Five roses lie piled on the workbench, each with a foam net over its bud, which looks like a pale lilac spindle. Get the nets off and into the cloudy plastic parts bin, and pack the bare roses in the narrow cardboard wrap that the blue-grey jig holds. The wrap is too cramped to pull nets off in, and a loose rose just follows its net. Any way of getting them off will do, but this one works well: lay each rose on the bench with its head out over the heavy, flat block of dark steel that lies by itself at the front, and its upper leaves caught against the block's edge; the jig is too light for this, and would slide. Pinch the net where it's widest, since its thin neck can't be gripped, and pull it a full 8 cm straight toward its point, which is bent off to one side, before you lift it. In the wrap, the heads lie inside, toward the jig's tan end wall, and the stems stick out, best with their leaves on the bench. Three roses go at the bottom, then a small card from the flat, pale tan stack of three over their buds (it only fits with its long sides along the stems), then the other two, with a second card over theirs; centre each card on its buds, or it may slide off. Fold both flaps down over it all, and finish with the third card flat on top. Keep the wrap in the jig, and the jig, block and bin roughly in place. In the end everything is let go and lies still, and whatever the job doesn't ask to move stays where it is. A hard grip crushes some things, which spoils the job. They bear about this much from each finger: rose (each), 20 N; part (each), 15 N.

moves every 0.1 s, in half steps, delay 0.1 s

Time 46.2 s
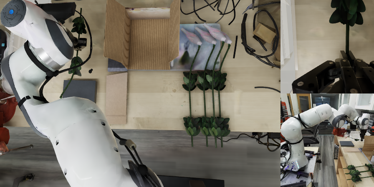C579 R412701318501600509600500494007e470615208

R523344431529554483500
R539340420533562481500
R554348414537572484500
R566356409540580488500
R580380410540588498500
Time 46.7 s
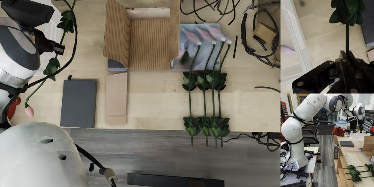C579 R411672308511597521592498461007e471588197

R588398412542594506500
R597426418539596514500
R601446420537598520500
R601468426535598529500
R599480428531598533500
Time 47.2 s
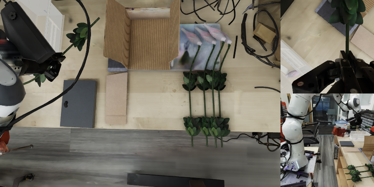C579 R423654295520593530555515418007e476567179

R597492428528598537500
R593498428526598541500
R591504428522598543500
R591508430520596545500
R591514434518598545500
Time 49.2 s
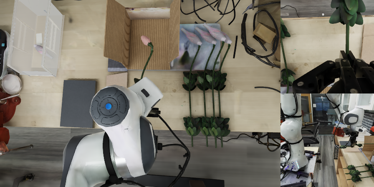C579 R472692258501600499400501504007e491556165

R474614539488476503500
R480600545494482502500
R488586549498490502500
R494576550
R498554540
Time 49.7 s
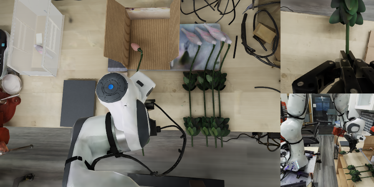C579 R468711261501600490400500491007e487566181

R499534532
R503518524
R503508520
R505504516
R505506514
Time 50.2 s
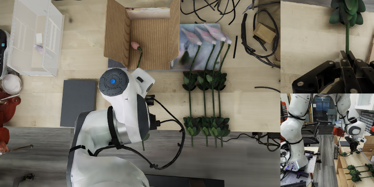C579 R467716264501600490400500491007e486570186

R504506510
R502508506
R500506504
hold
hold
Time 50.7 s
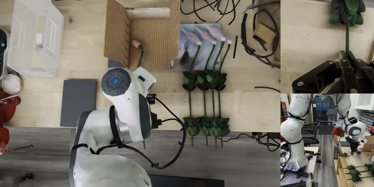C579 R468717265500600491400499491007e487570187

hold
hold
hold
hold
R502498498500500500522
R502498498500500500522
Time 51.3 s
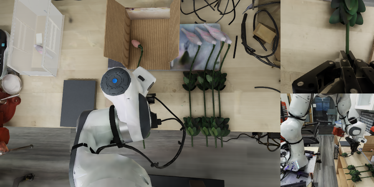C579 R468717265500600492400499491008e487570187

R502498498500500500521
R500498498500500498511
hold
hold
hold
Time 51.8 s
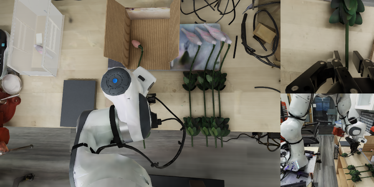C579 R467717265500600492400499491029e487570187

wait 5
R504464502
R506430504
R536398506
R568376507500504496500
R614386507500506494500
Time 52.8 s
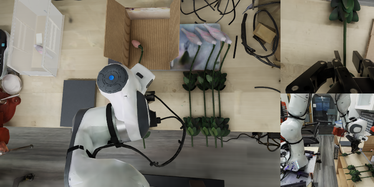C579 R469709267501600492400500491029e488567184

R648406504502506494500
R668430501500504496500
R674448496498504496500
R668458497498502496500
R662462499498502496500
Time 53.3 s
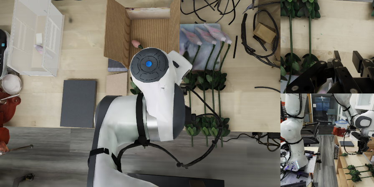C579 R496692270505600494400505497029e495561175

R644466504496502498500
R630468508
R613476509496500500500
R599484512496500500500
R570510509
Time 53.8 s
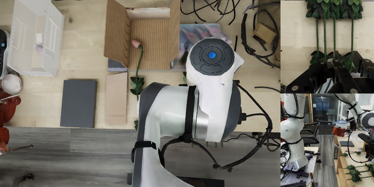C579 R523686271507600493400507500029e500560174

R548532508
R526536507
R514530507
R509520512
R509512514
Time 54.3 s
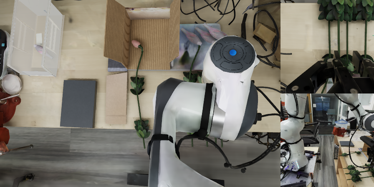C579 R530688270507599491400507501029e502561176

R509508514
R509508512
R506508510
R504508508
R500506506
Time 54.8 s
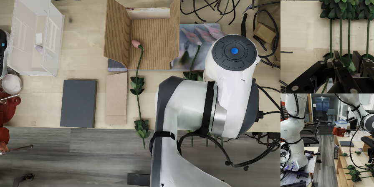C579 R531689271507599491400507499029e503562177

R496502504
R494500502
R492498500
R494498500
R496498498
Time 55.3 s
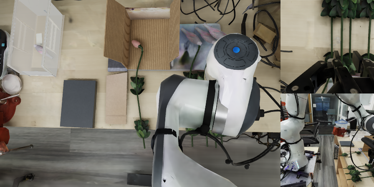C579 R532690272507599491400507499029e503563178

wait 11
R500524490
R501552482500502498500
R505576478
R507594478
R509602486
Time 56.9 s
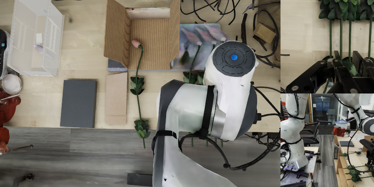C579 R532697269507599492400507500029e503564180

R508600492
R506574498
R504546502
R502522504
R502510506
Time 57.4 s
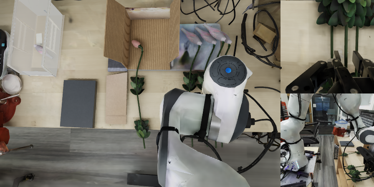C579 R532708267507599491400507500029e504568185

R500506506
R500506506
R500506504
R502506504
R502506504
R502504504500500500478
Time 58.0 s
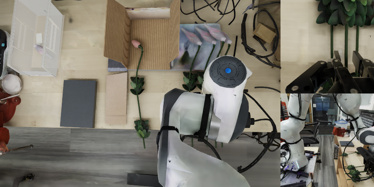C579 R532709268507599492400507500029e504568185

R500502502500500500478
R500500502500500500480
R500500500500500500490
hold
hold
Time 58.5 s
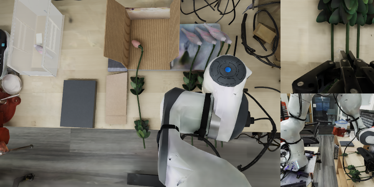C579 R533709268507599492400507500007e504568185

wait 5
R500482500
R500466498
R500438498
R500412494
R499422488
R499440486
R501466482
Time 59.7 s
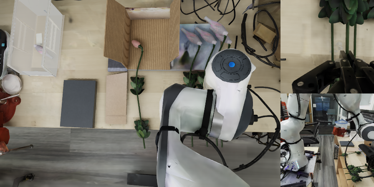C579 R532701271507600493400507500007e504566183

R501484480
R501492480
R501492480
R501492482
R503490486
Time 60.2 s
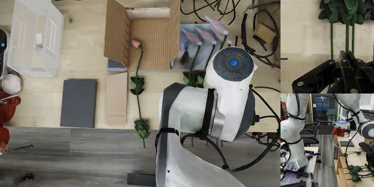C579 R532699270506599492400506501007e504565181

R502490490
R502492494
R502496498
hold
hold
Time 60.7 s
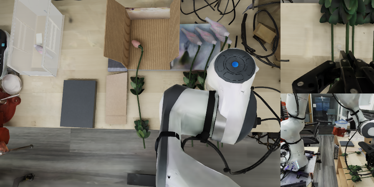C579 R533698268507599492400507500007e503564180

hold
hold
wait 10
R494468500506500502500
R488434499512498503500
R474388495526494509500
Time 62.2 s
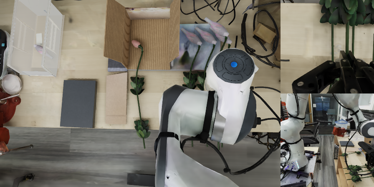C579 R533697268507599492400507500007e503563178

R461350488539488512500
R439328479547478514500
R421320471551470514500
R397336474548454508500
R379354481546440500500
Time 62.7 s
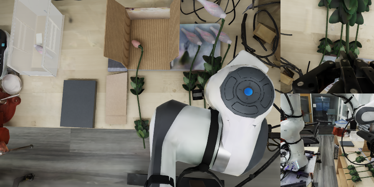C579 R526671271503599515401504489007e501554159

R366390494538426490500
R360418506531416481500
R361446518523410473500
R367464528517408465500
R373476536512406461500
